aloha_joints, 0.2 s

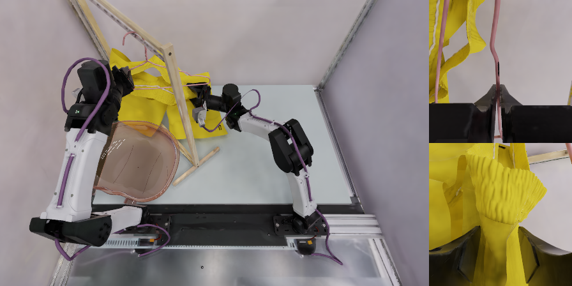R joints 35 126 93 38 -42 -78, 470 129 271, 22 97 7, 13 -10 99, 49. L joints -5 72 90 -37 -22 -112, 389 302 442, 91 29 -31, 21 32 92, 3. Camera -121 3 852, 51 3 -86, 1 -100 -3
[-0.094, 1.265, 1.567, -0.647, -0.377, -1.947, 0.04, 0.603, 2.195, 1.619, 0.662, -0.732, -1.364, 0.57]

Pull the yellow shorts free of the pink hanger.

[-0.101, 1.253, 1.567, -0.652, -0.388, -1.939, 0.00, 0.602, 2.195, 1.607, 0.608, -0.712, -1.355, 0.14]
